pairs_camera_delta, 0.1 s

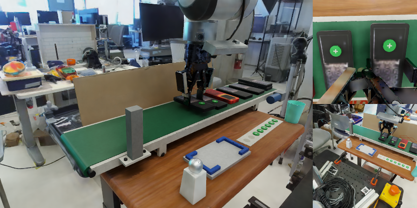R 112 -11 613, -3 94 34, -78 19 -59, 53. Camera 295, 2 -93 -37

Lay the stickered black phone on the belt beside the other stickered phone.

position x=-1 y=+9 z=+16 rotation rx=+1.5 ry=-0.2 rz=-1.0 grip=-18
